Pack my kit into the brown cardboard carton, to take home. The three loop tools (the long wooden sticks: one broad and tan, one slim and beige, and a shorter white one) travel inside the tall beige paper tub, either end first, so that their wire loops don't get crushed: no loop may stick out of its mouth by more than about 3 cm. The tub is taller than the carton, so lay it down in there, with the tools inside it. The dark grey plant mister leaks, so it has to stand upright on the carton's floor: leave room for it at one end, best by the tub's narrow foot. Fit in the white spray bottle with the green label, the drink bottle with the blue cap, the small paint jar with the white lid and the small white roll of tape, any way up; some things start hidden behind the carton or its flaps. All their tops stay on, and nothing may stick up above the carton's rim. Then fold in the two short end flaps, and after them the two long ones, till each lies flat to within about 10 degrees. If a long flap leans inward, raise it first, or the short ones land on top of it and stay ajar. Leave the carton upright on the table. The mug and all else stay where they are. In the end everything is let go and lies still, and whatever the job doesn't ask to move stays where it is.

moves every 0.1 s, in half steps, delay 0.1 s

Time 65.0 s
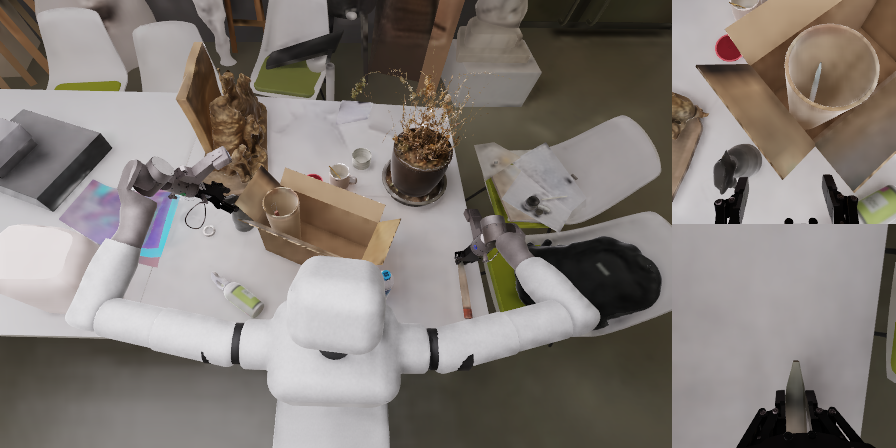C561 R617798372494600506600507496018e629695298 L423732397549583527547501412070e372695301

hold
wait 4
R486486507504500500490
R471474517508498500490
R448452531516496501490
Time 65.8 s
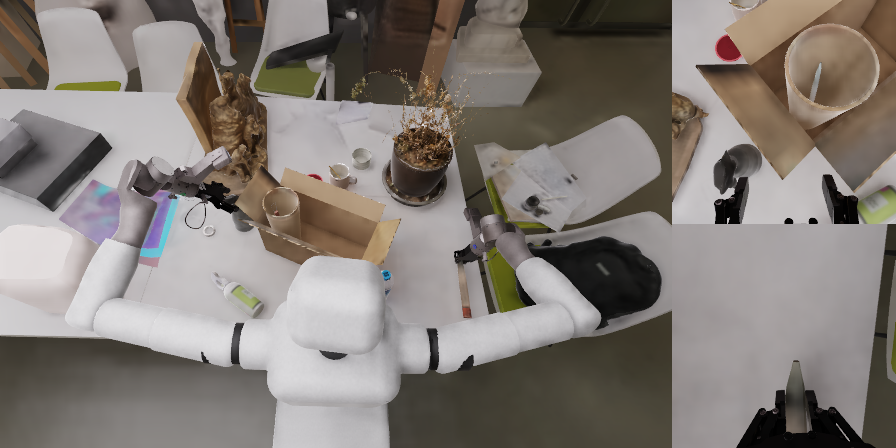C561 R615796373494600507600507496018e629695297 L423732397549583527547501412070e372695301

R432436541520498499490
R422426544524496499490
R420422546524494499490
R420422544524494501490
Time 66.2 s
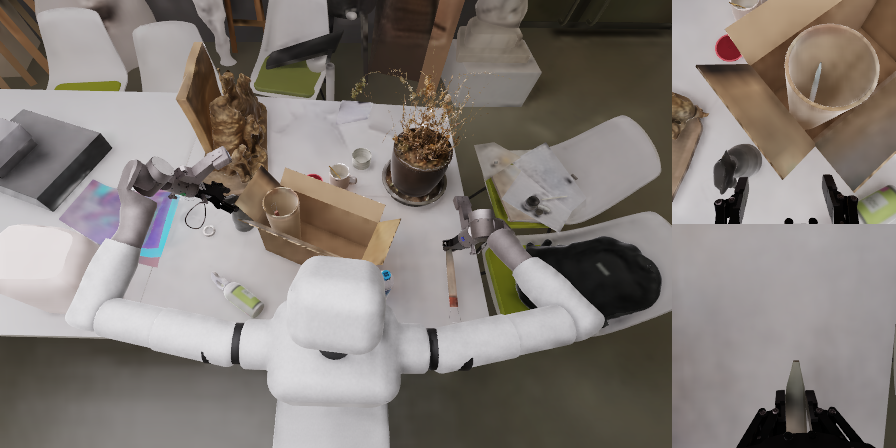C561 R602783381494598521600506498018e629694295 L423732397549583527547501412070e372695301

R420422546524494501490
R420420542524494503490
R422416538522492505490
R426410532522490507490
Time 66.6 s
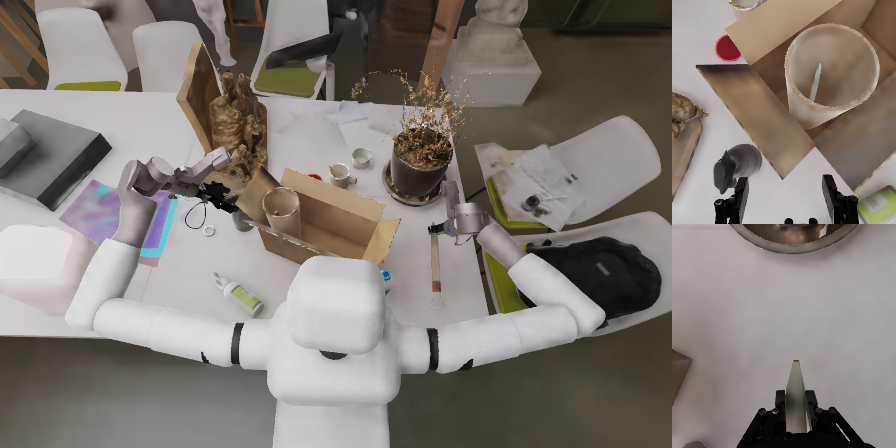C561 R586767389491593537600508503018e629692296 L423732397549583527547501412070e372695301

R428406530522488509490
R433402523519486513490
R437398519519486517490e500504498
R443394515517484521490e502508494
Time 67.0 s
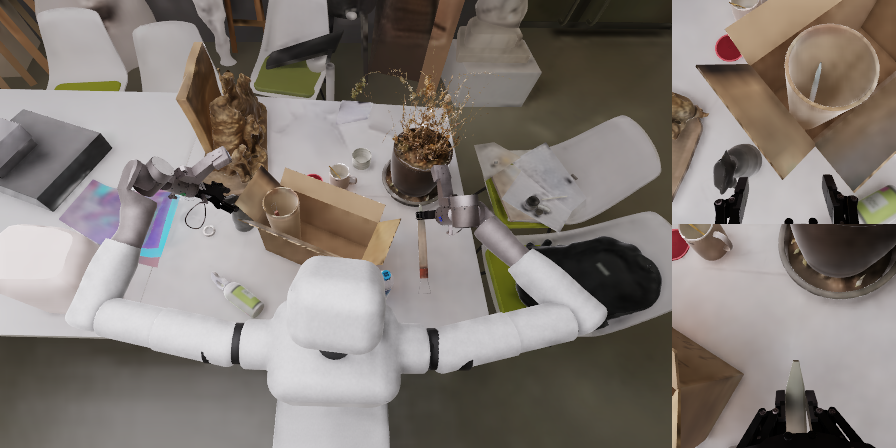C561 R572747395480585548598515513018e629690296 L423732397549583527547501412070e372695301

R448400507515482523490
R454398504513482525490
R458392502513482527490
R462388504515482527490
